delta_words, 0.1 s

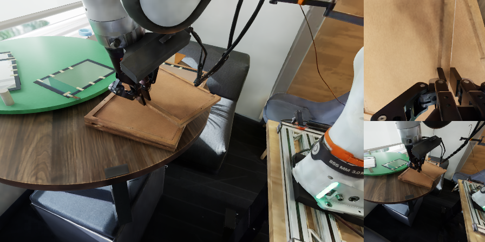R -60 297 425, 20 95 23, -62 31 -72, 14. Camera 391, 8 65 76, 99 -12 0

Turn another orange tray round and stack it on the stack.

R right 8 down 1 away 38 cw 18 close 13
